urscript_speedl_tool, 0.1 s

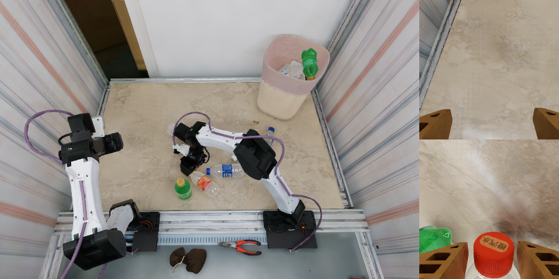R -90 930 370, -23 92 -32, 59 40 70, 37. L -379 725 394, -17 83 53, 95 0 30, 63. Camera 962, -1 87 49, 100 1 0

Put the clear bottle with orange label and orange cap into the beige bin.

speedl(in_tool([0.002, -0.003, -0.004, -0.03, 0.01, 0.01]), a=5) # right
rq_move(176) # right
speedl(in_tool([0.000, 0.000, 0.000, 0.00, 0.00, 0.00]), a=5) # left
rq_move(79) # left
